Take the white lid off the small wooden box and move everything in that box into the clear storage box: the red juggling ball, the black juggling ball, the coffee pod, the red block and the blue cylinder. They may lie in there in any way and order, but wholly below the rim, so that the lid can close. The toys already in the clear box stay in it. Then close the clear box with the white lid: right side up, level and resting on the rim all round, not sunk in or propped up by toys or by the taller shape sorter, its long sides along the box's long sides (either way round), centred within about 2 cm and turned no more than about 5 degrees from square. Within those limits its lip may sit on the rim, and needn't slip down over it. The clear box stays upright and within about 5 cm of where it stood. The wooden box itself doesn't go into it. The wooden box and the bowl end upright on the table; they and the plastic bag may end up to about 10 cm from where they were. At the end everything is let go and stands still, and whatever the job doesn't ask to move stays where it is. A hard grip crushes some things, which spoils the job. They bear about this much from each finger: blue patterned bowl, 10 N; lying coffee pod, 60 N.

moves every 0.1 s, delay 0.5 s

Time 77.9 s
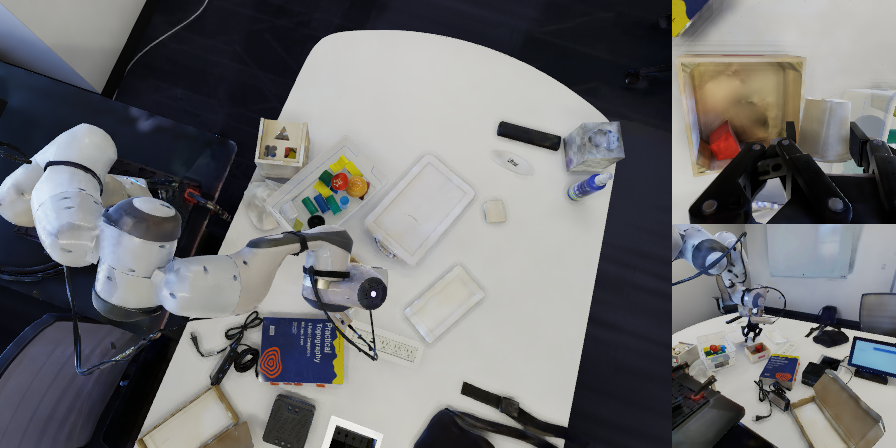C579 R500820284479595521433470568046e417688274

R490492528494502494490
R492492529494502494490
R492492534494502493490
R494492526495501494490
R494492528495501494490
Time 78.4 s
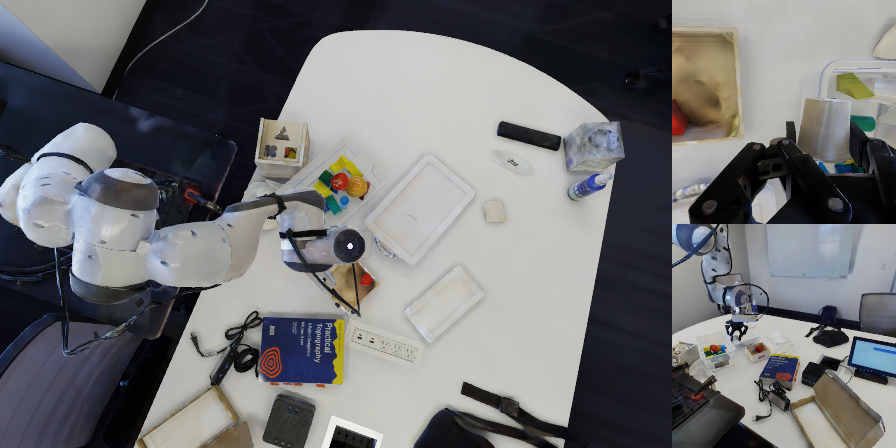C579 R492818302483597516433477571046e414676281

R494492529494501494490
R493492534494502493490
R496493525494502494490
R496499525494502494490
R498506525494502493490
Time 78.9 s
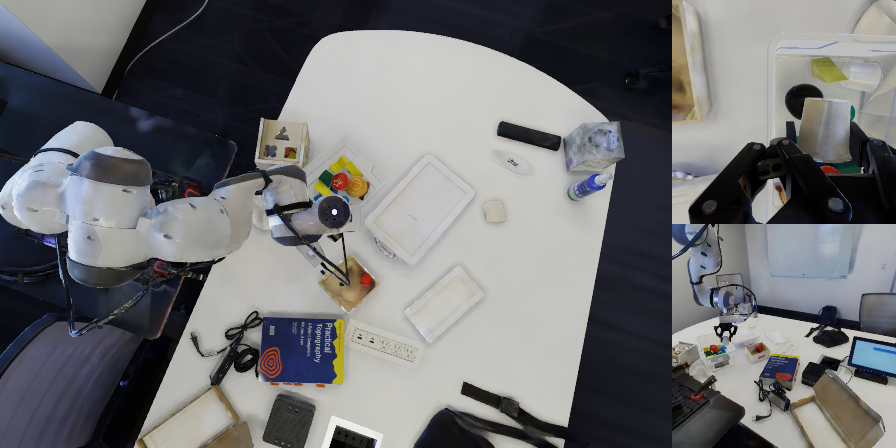C579 R488818315487598513433482572046e414671288

R498511527494502492490
R500523521495502493490
R503532514495502493490
R507539506496502494490
R510533502498501495490
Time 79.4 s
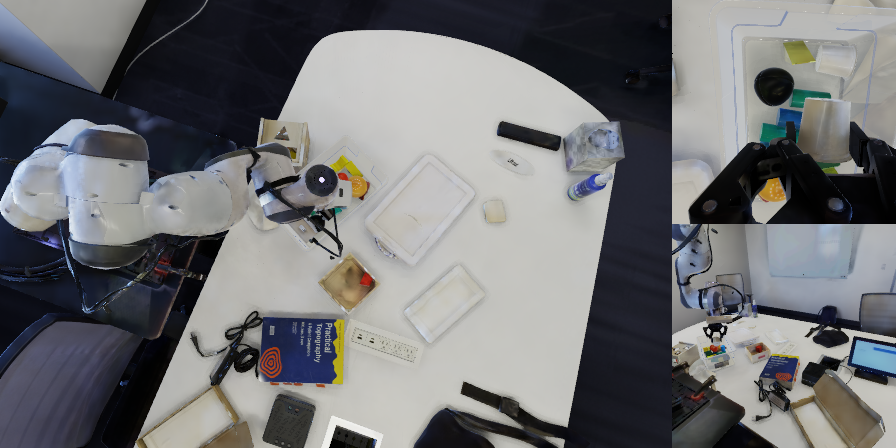C579 R484819328490599508433488573046e416669295

R512532500499501496490
R517529499499501495490
R519527498499501495490
R519524499499501495490
R518521500500501496490
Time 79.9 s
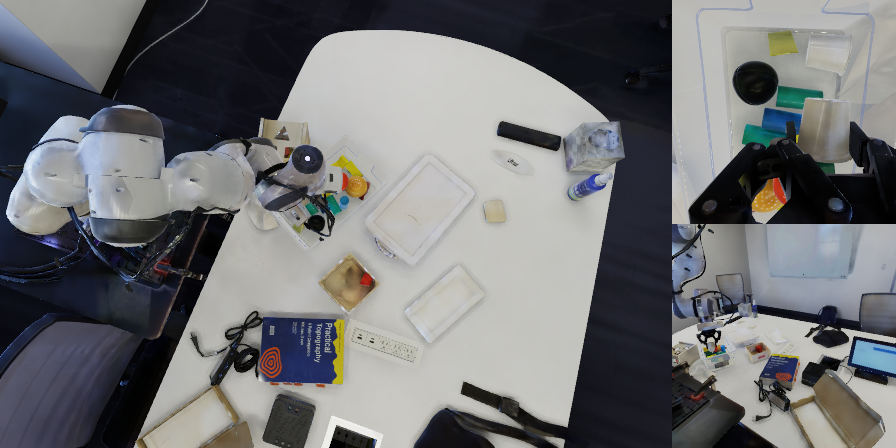C579 R481828335494600502433495574046e421672303

R518517500500501496490
R517514500500501496490
R517513499499501496490
R516511500499501496490
R516508500499501496490
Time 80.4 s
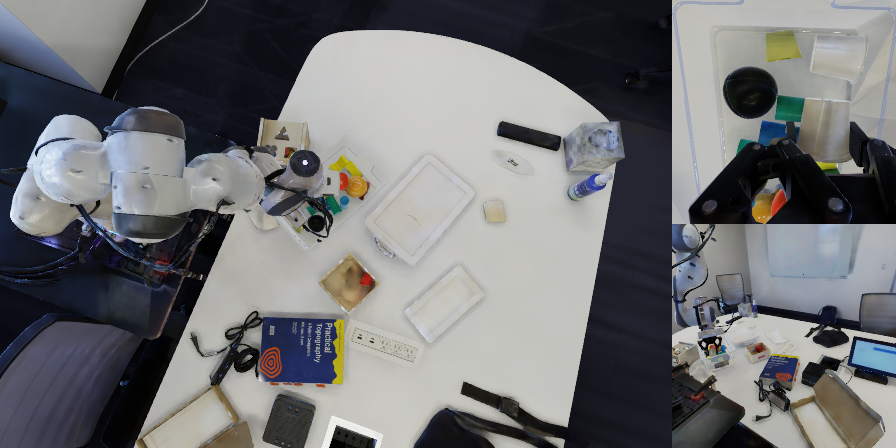C579 R480838334496600500433497574046e426678305

R515505500500501496490
R513501499500501496514
R511498498500501496509
R511497498500500496509
R510497498500500497500
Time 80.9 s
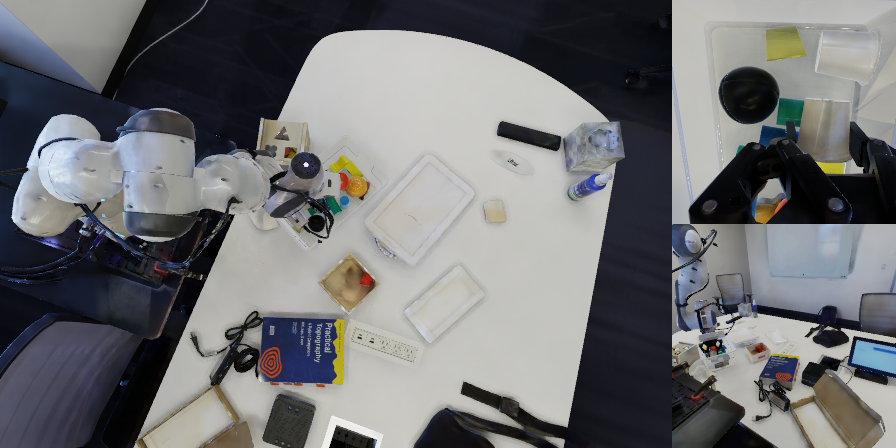C579 R481842334496600500433497574046e429682306

R510497498500500497500
R510497498500501497500
R510497498500501497500
R510497498500501497500
R509498498
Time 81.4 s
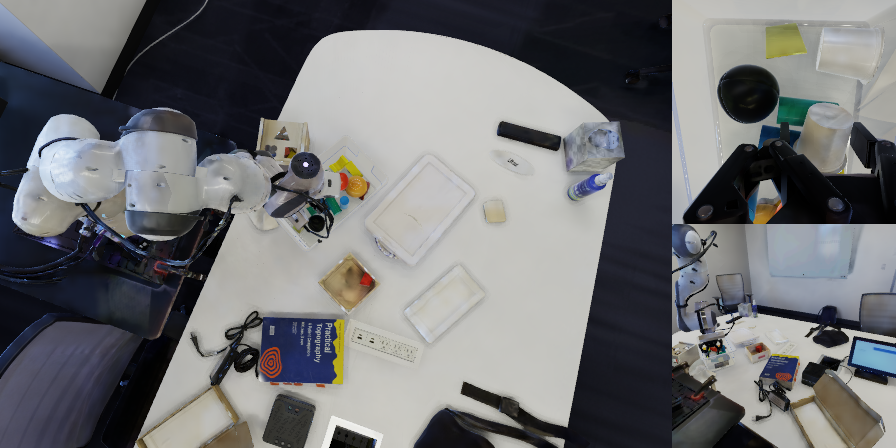C579 R481843335497600500433498574056e429682307

R507498498
R505498499
R503499500
hold
hold
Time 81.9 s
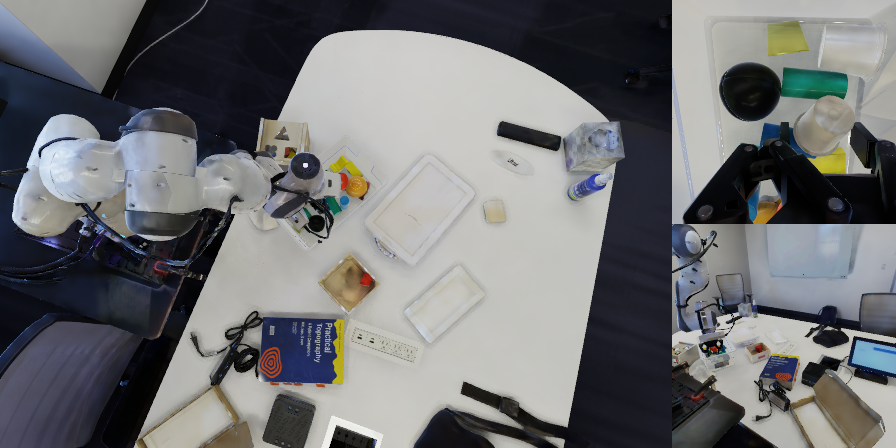C579 R482843334498600501434498575056e429682307

hold
hold
hold
hold
hold
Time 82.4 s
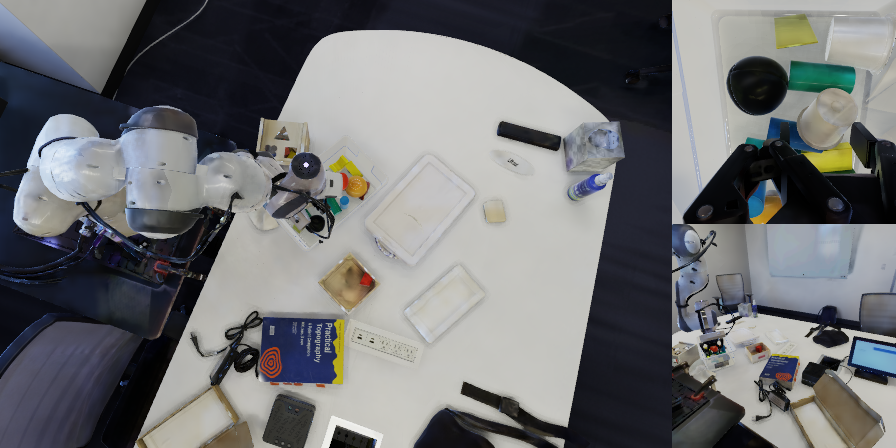C579 R484842334499600500434500575056e429681308

R495494500
R491489499
R490467499
R489445499
R492430492500501501460
R494422483499502502460
R499441469499502503460
R503462461500503503460
R507483457501504504466
R502497471502503504476
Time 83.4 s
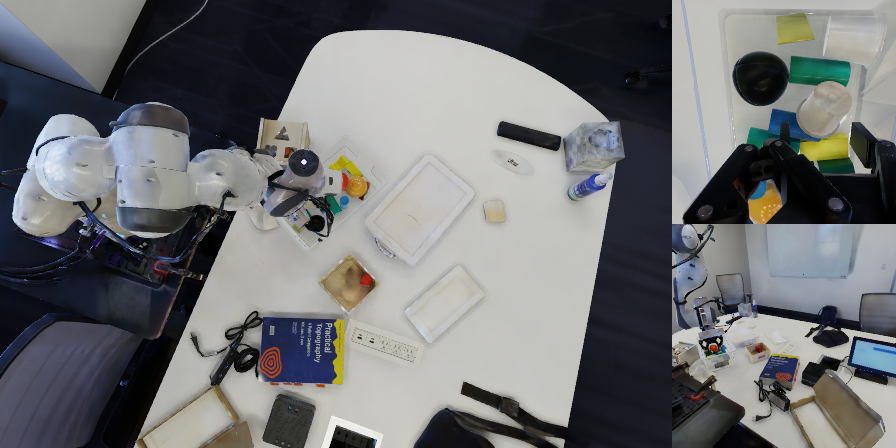C579 R485833335502600501434501575053e425676306

R507502473502503504485
R514503474502503504494
R521504469503504504500
R519505475503503503500
R520509472503503503500
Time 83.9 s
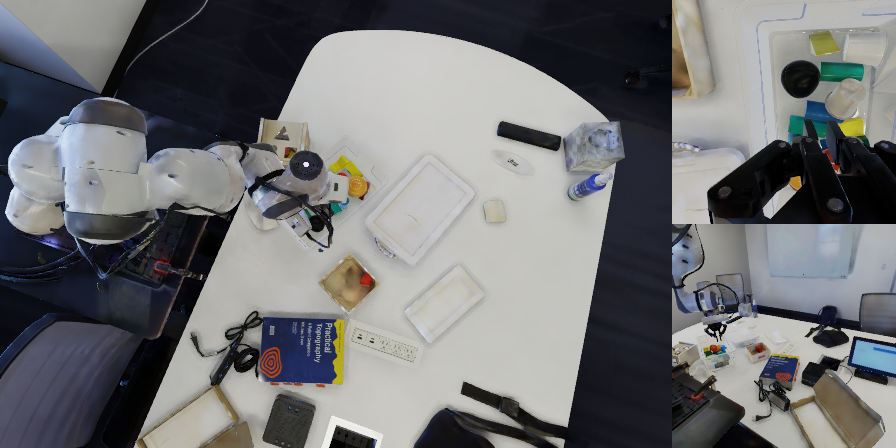C579 R489817321503600498439503579005e415665302

R520512471503503504500
R523513467503504504500
R519511475504503504500
R520514473504503503500
R521517472504503503500
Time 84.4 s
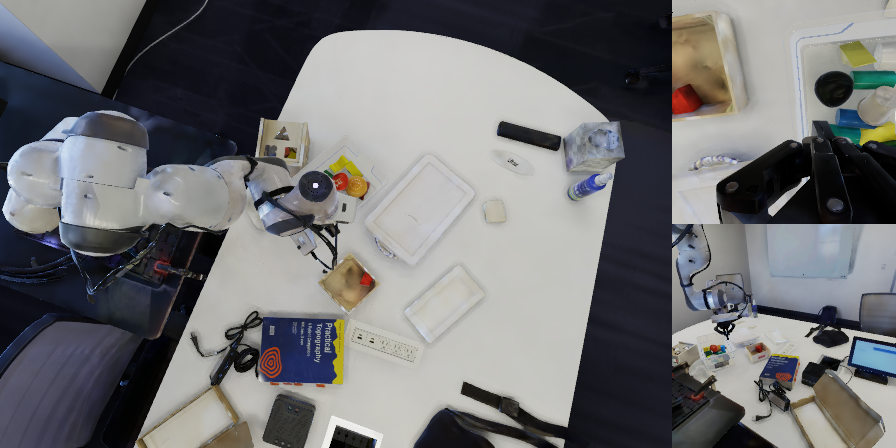C579 R494816311503600497443504582000e414666298

R524519468504504503500
R519517476504503503500
R520519475504504503500
R521521473504504503500
R524522468504504503500
